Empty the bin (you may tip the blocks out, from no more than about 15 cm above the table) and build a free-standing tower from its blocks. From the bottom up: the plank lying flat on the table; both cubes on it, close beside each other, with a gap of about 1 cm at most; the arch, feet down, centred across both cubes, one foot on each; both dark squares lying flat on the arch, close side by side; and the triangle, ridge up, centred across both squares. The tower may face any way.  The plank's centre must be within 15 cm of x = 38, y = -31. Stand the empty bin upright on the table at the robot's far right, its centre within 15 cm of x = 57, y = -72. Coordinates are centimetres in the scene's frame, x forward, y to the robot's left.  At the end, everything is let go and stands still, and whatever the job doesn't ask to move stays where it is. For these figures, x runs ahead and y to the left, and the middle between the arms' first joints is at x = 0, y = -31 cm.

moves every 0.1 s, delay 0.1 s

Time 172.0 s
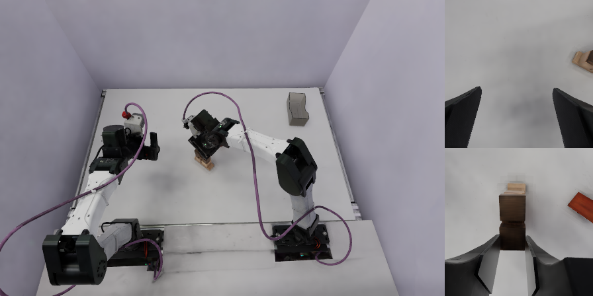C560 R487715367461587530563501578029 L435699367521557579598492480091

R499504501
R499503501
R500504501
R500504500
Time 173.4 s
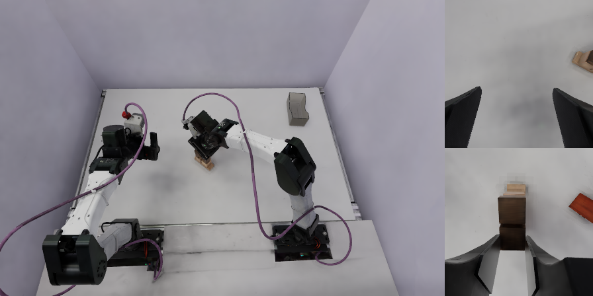C560 R487717368462587530563500578029 L435699367521557579598492480091

hold
R500499500500499500527
R500499500500500500527
R500499500500500500523
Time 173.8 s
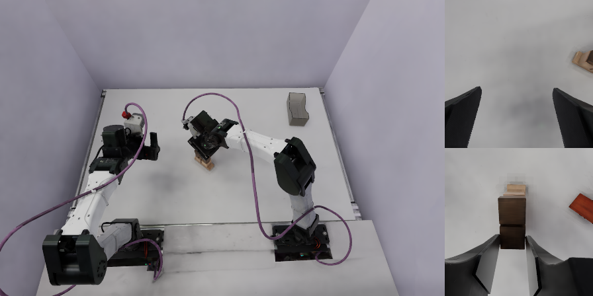C560 R487717368462587530563500578043 L435699367521557579598492480091

hold
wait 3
R500481500
R500463500
R502454504501495504500
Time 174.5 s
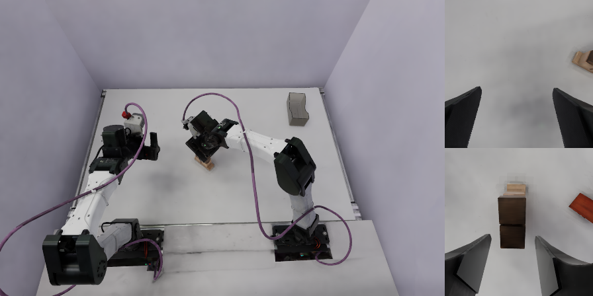C560 R487716368462588530563500578055 L435699367521557579598492480091

R502450508502490509500
R510465511502485513500
R515469516503481516500
R516473522505479520500
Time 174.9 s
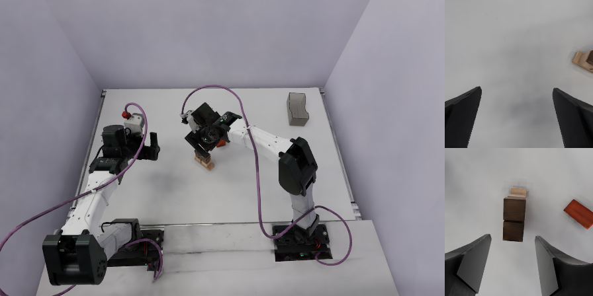C560 R487708370456585527557504582055 L435699367521557579598492480091

R512477524506477522500
R506482522507475524500
R503484521507474525500
R503485520508473526500
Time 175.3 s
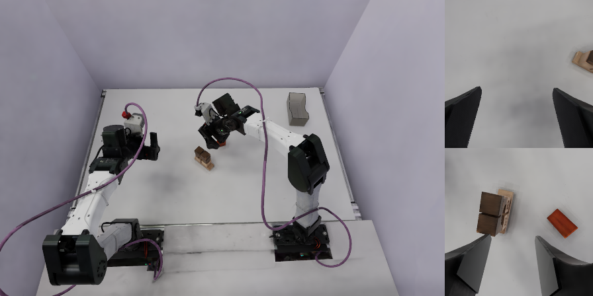C560 R494708378439577520544512589055 L435699367521557579598492480091

R502485520509473526500
R502491519508473526500
R502499517507473525500
R503507514506473524500
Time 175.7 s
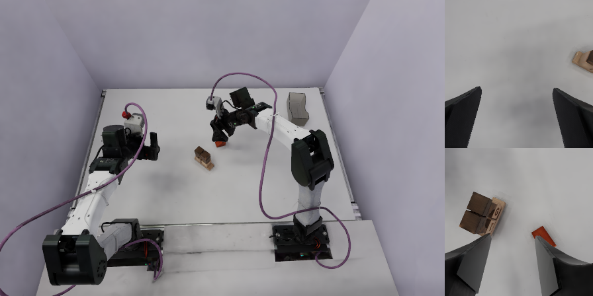C560 R497706386422562510523513596055 L435699367521557579598492480091

R504507512506473524500
R503504511507473525500
R502499512508473527500
R500497510509474527500
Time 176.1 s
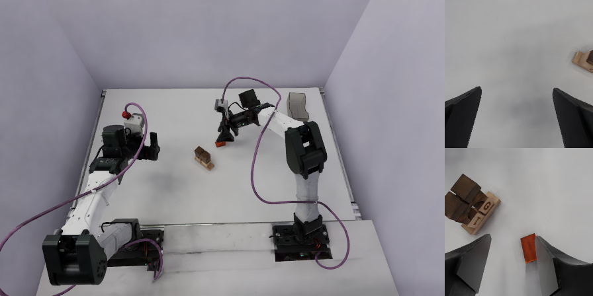C560 R499716391412548494501515599055 L435699367521557579598492480091

R501497504507476526500
R501495498504481521500
R501493494502485518500
R501491492501488515500
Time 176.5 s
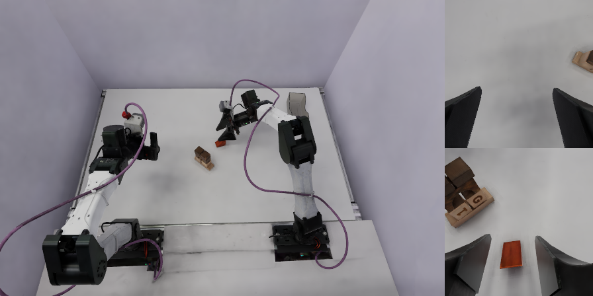C560 R499721394408533479480507598055 L435699367521557579598492480091

R502489494501491514500
R503491495500493512500
R504493496498494511500
R504492497498495511500
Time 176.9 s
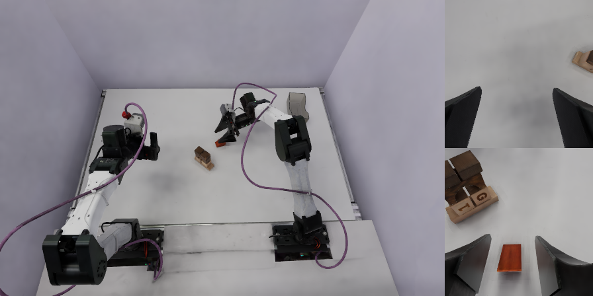C560 R499724393408528471471503596055 L435699367521557579598492480091

R503492498498495511500
R504490496497497510500
R504486497497499509500
R504483497496500508500
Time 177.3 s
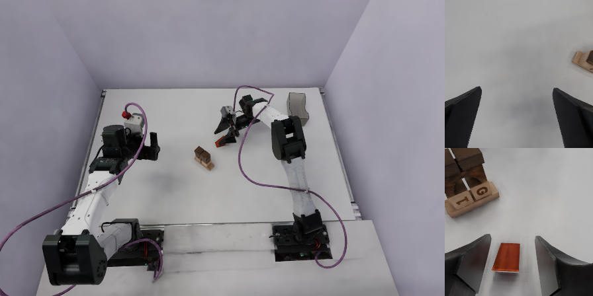C560 R498726393409525467466500594055 L435699367521557579598492480091

R504481499496501507500
R504482499496501507500
R503482500496501507500
R503482501497501507500
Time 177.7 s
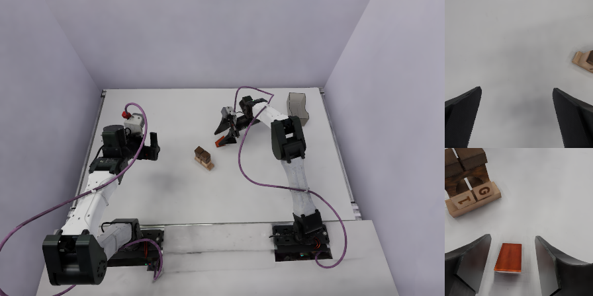C560 R499726393409524466465500594055 L435699367521557579598492480091

R503482501497501507500
R503482502497501507500
R503482502497501507500
R503482502496501507500
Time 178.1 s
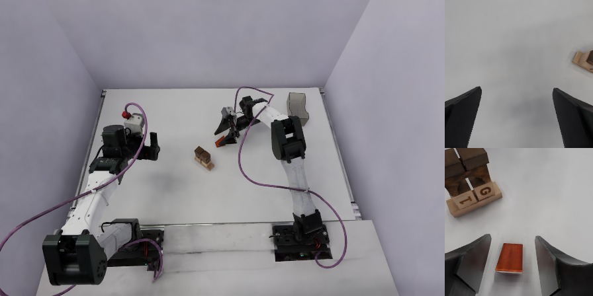C560 R499726392409524466465500594055 L435699367521557579598492480091

R503484502496502506500
R503485501496502506500
R503485501496502506500
R503485500496502506500
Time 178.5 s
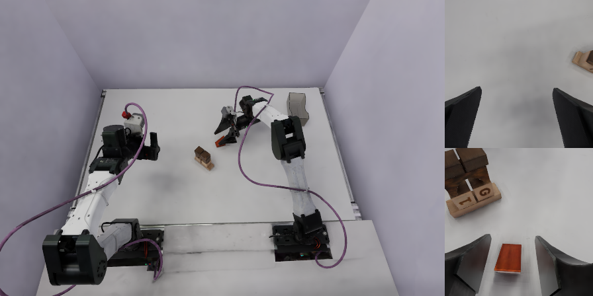C560 R499726393409524466465499594055 L435699367521557579598492480091

R504485499495502506500
R504485499495501506500
R504484499495501506500
R503483499495501506500
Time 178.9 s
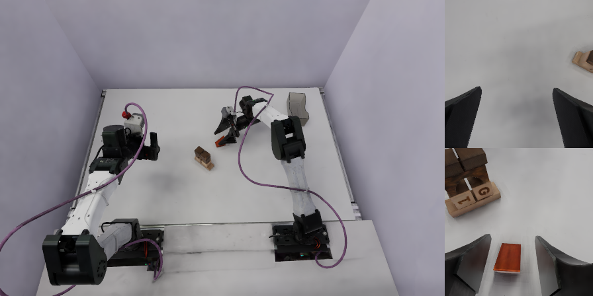C560 R499726393409524466465499594055 L435699367521557579598492480091

R503484501496502506500
R503484501496502506500
R503484501496502506500
R503484500496502506500
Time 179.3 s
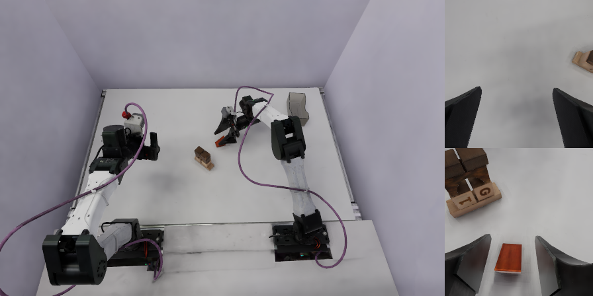C560 R499726393409524466465500594055 L435699367521557579598492480091

R503484500496501506500
R503484500496501506500
R504484499496501506500
R503484501496502506500
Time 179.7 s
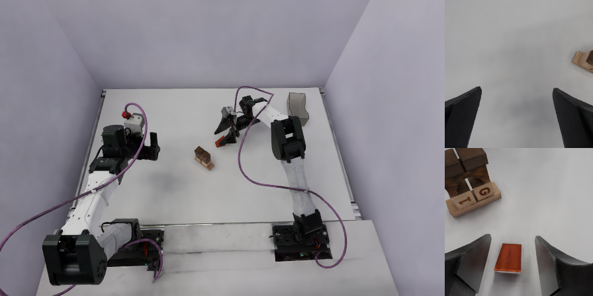C560 R499726393409524466465500594055 L435699367521557579598492480091

R503484501496502506500
R503484501496502506500
R503484500496502506500
R503484500496501506500
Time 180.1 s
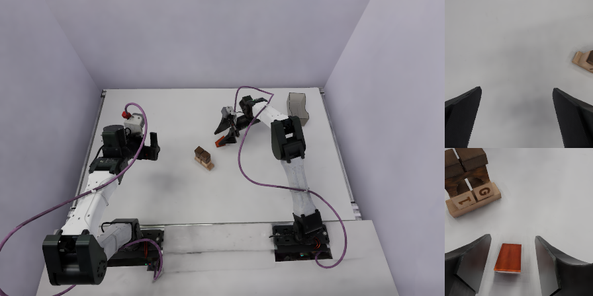C560 R499726393409524466465500594055 L435699367521557579598492480091

R506492499496503506500
R508500498496504506500
R508506498496504506500
R506500502498504507500
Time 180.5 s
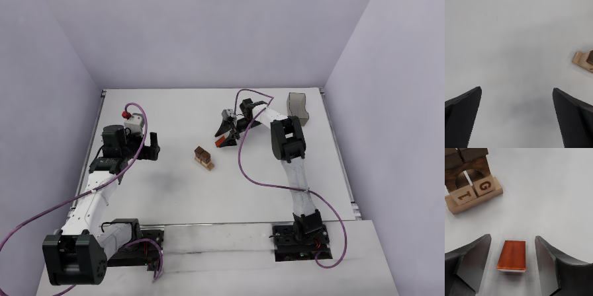C560 R500731391409524466466503594055 L435699367521557579598492480091

R503489508501504508500
R502485507501503507500
R502485505500502506500
R503487505500501505500
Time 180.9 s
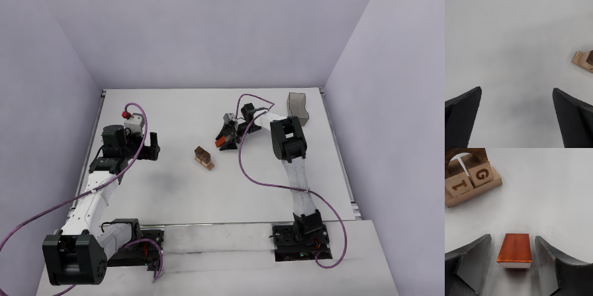C560 R500735391407521469468502595055 L435699367521557579598492480091

R504490502499501504500
R504492502499501504500
R504494501499501504500
R504497501498501504500
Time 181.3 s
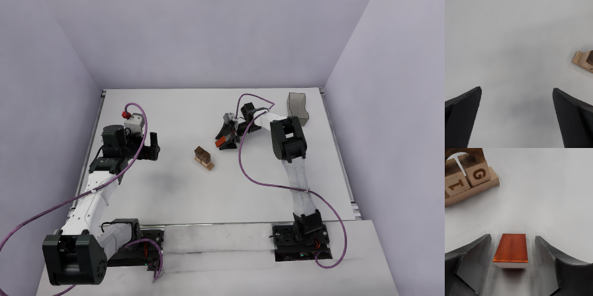C560 R500735392407521469469501595055 L435699367521557579598492480091

R505498500497501503500
R505498499497501503500
R505497499496501503500
R505498499496501503500
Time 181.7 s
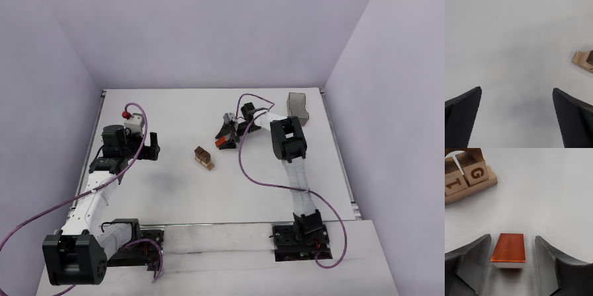C560 R500735393407521469469499595055 L435699367521557579598492480091

R505497498496501503500
R505497498496501503500
R505497498496501503500
R505497498496501503500
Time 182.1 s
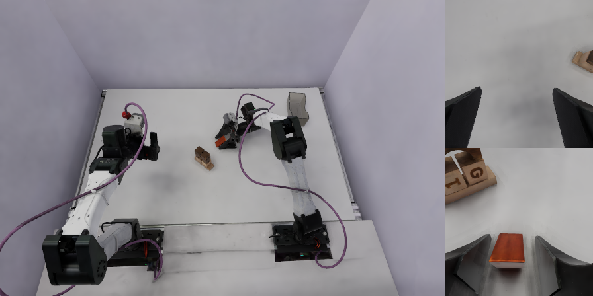C560 R499735393407521470469499595055 L435699367521557579598492480091

R505497498496501503500
R505497498496501503500
R505497498496501503500
R505497498496501503500
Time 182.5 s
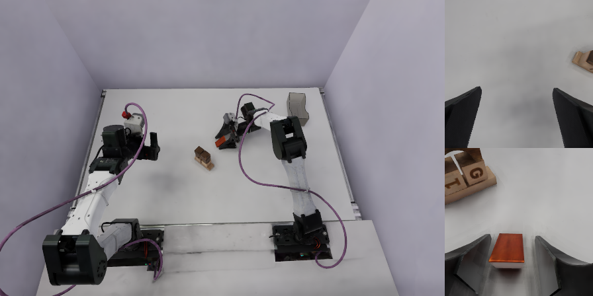C560 R499735393407521470469499595055 L435699367521557579598492480091

R506497498496501503500
R506497497496501502500
R506497497496501502500
R506497497496501502500
R506497497496501502500
R506497497496501502500
R506497498496501502500
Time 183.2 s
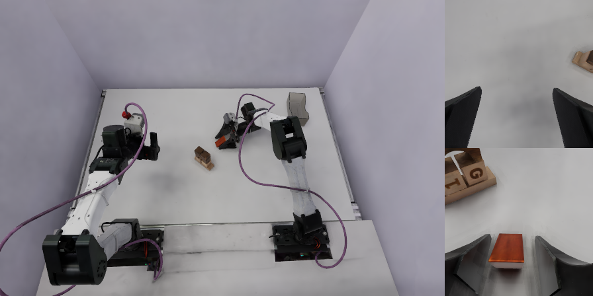C560 R499735393407520470469499595055 L435699367521557579598492480091

R505497498496501502500
R504497498497501502500
R504497498497501501500
R504497498497501501500
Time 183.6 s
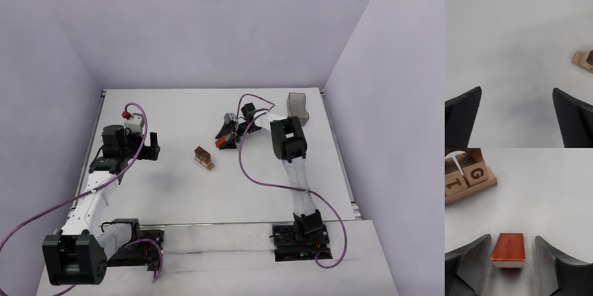C560 R500735393407519470469499595055 L435699367521557579598492480091

R504497498
R504497498
R504497498
R504497498498500500462
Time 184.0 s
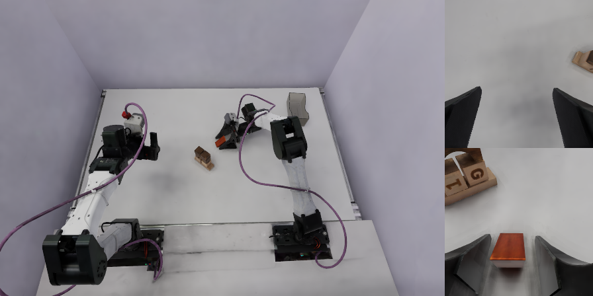C560 R500735393406518470469500595055 L435699367521557579598492480091

R504497498498500500462
R504497498498500500472
R504497500498500500488
R503497500498501500488
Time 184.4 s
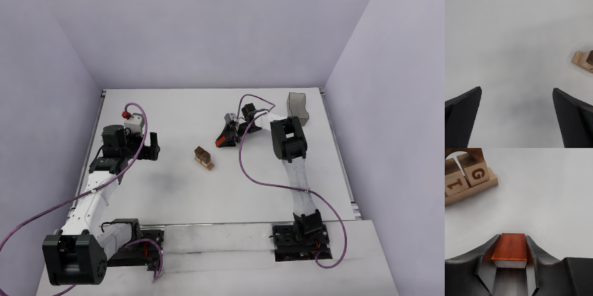C560 R500735392406518470469500595029 L435699367521557579598492480091

R503497501498501500488
R503484501498502498490
R504472500497503495490
R508467496496506488490
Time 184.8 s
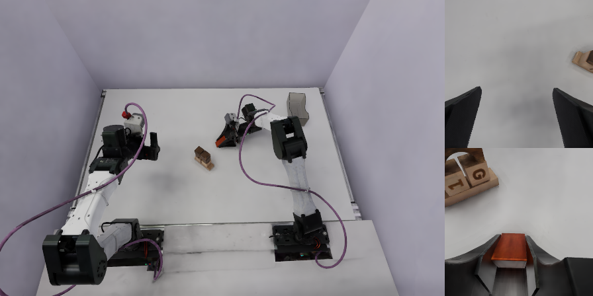C560 R500735392407519470469501595029 L435699367521557579598492480091

R511462494496509483490
R513461492497511480490
R513464493498512478490
R514472491497513477490
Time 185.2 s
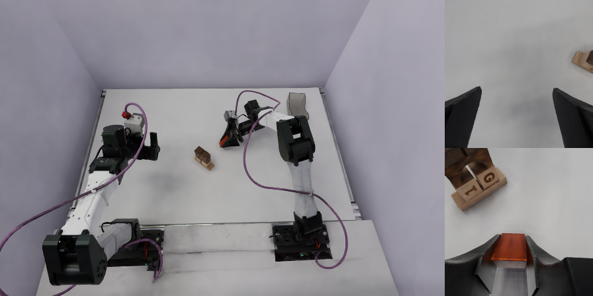C560 R504729389409533476478511597029 L435699367521557579598492480091

R517480489496513476490
R517485485495513476490
R517485484495512476490
R519485482494513476490
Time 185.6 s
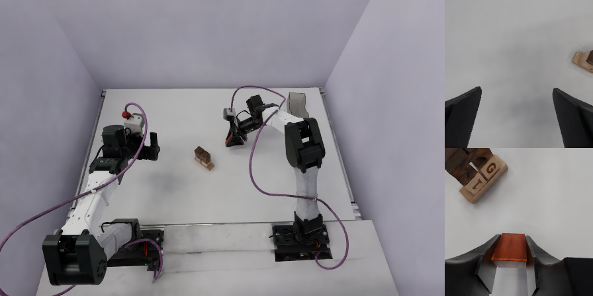C560 R510725386417553485494518598029 L435699367521557579598492480091

R520485480494513475490
R521486479494513475490
R522487478494513475490
R523488477494513475490
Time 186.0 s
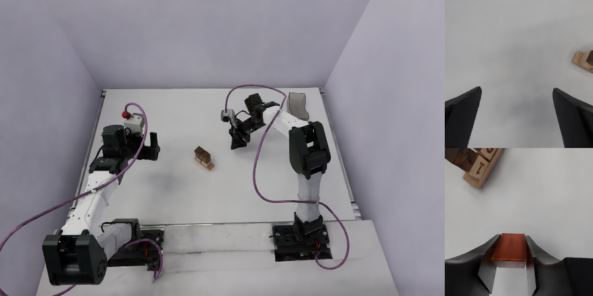C560 R515723382430571491510522597029 L435699367521557579598492480091

R524490476494513474490
R525490476494513474490
R525490476494513474490
R525489477494514475490
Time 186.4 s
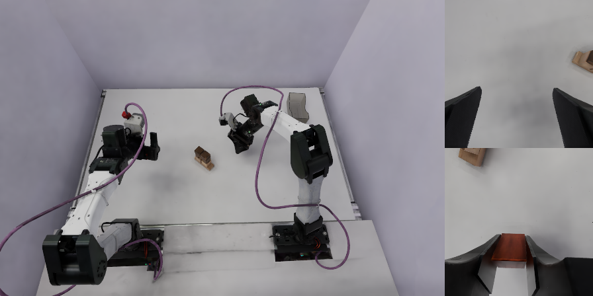C560 R521723376449586493526523594029 L435699367521557579598492480091

R525488479495514475490
R524487480497514475490
R524486482498513475490
R523486483498513475490
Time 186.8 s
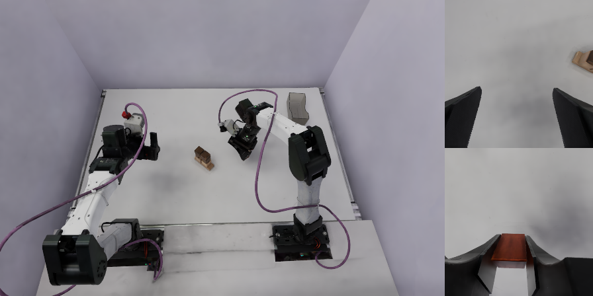C560 R528725369471595491542521588029 L435699367521557579598492480091

R523487484498513475490
R521492487498513476490
R518498489498512477490
R514500492498510481490
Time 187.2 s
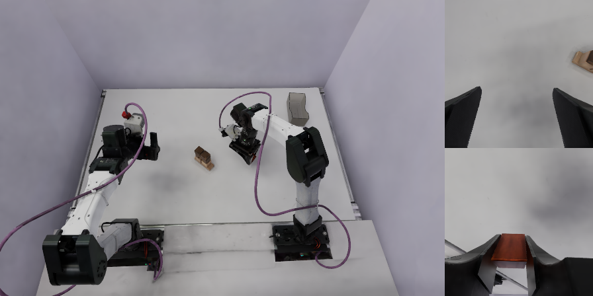C560 R534724364492599490556512582029 L435699367521557579598492480091

R510504495498508485490
R506503498499506488490
R503502500499504491490
R501501501499503492490
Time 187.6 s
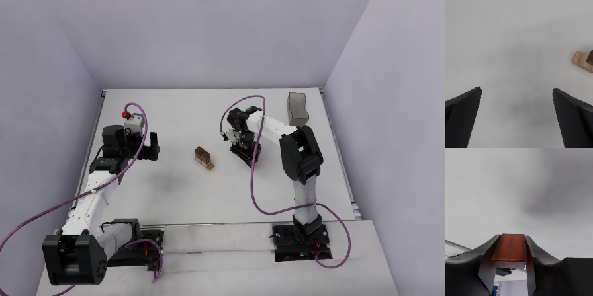C560 R537727362505599488563506577029 L435699367521557579598492480091

R500501501499503493490
R500501501500503493490
R500501501500502493490
R500498501500501495490
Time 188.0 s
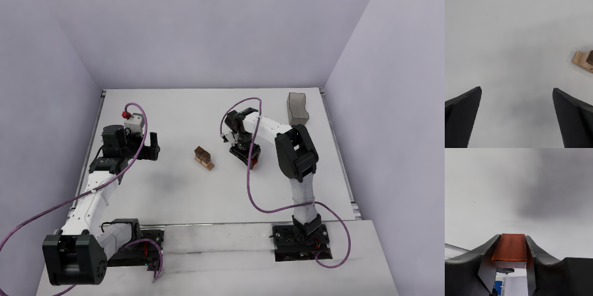C560 R537730362510599486566504575029 L435699367521557579598492480091

R499495501500500496490
R499493501
R499492502
R499492501
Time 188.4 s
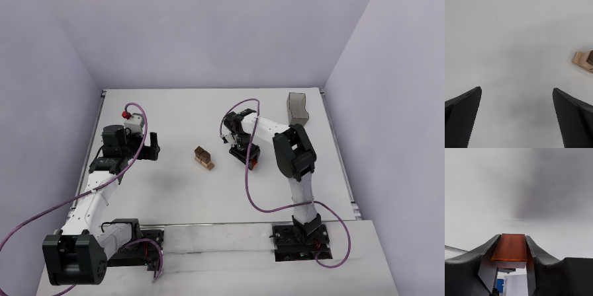C560 R537731362512598486567502574029 L435699367521557579598492480091

R499492501
R499492501
R499493501
R499493501
R499493501
R499493501
R499493501
R499493501
R499494501
R501496499
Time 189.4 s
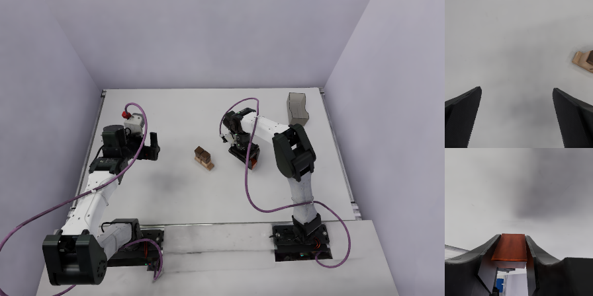C560 R537730362513598487566501575029 L435699367521557579598492480091

R502498498
R502499499
hold
hold
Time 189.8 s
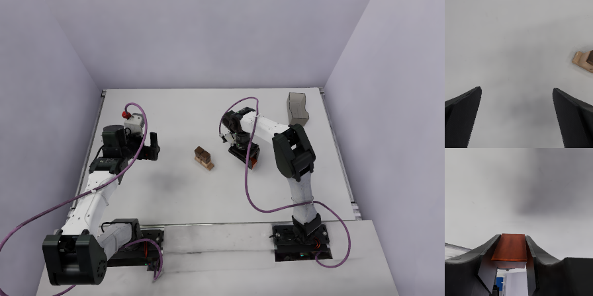C560 R537729362514598486566501575029 L435699367521557579598492480091

hold
R501504499
R502509499
R502509499
R502512498499500499490
R504514497
R504516496
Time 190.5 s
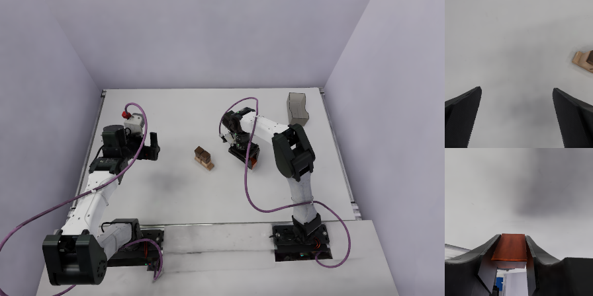C560 R537730362514598486566501575029 L435699367521557579598492480091

R504517496
R504517497
R503517497
R503515497
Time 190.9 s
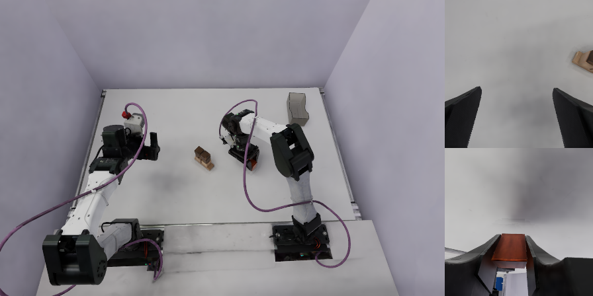C560 R537733362515598486566501575029 L435699367521557579598492480091

R503511497
R503509497
R503507497
R504507497
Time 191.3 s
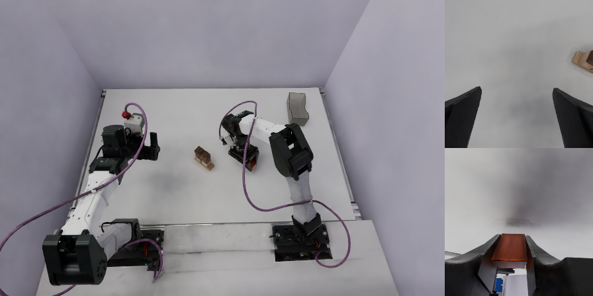C560 R537734362515598486566501575029 L435699367521557579598492480091

R504507496
R504507496
R504507496
R504507496
R504507496
R503506497
R501503499
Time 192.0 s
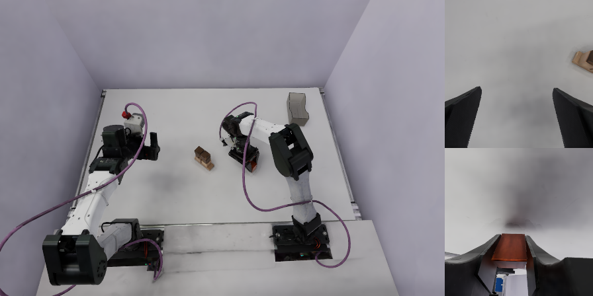C560 R538736361515598485566501575029 L435699367521557579598492480091

hold
hold
hold
hold
R501501500499500500527
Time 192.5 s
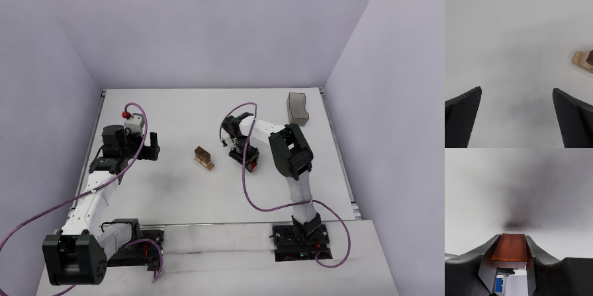C560 R538736361515598486566501575029 L435699367521557579598492480091

R501501499499500500527
R501500499499500500524
R500500499
hold
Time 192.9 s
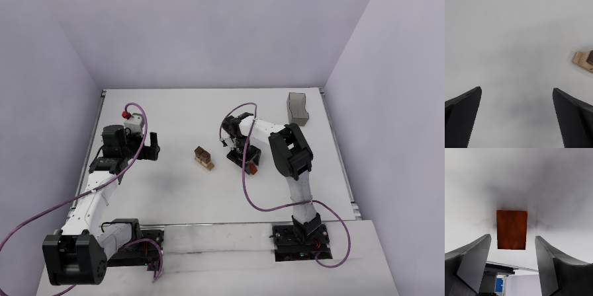C560 R538736361515598486566501575055 L435699367521557579598492480091

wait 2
R500485499501500501500
R500470499502500502500
R499466500507500508500
R497463502513500514500
R495463505518500520500
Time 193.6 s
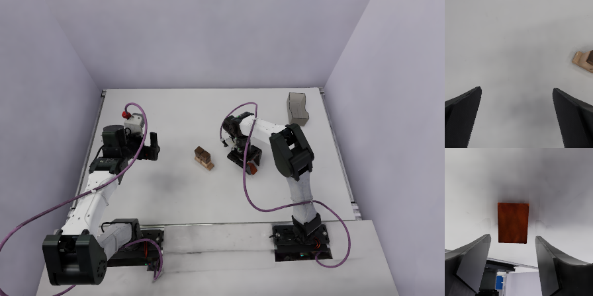C560 R539733360515598486566501575055 L435699367521557579598492480091

R494468507520500523500
R491475512521500524500
R489479514522499525500
R486479516522499525500
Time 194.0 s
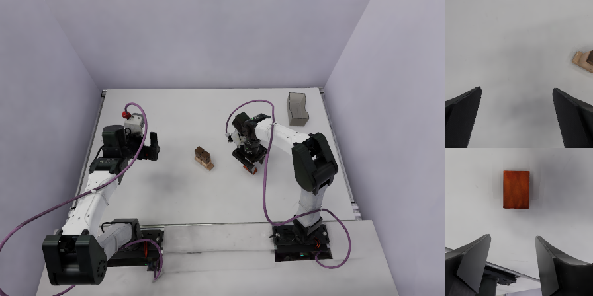C560 R540725358499600501567500574055 L435699367521557579598492480091

R484477518523499526500
R483483520524499526500
R482490520524498526500
R484496519521498522500
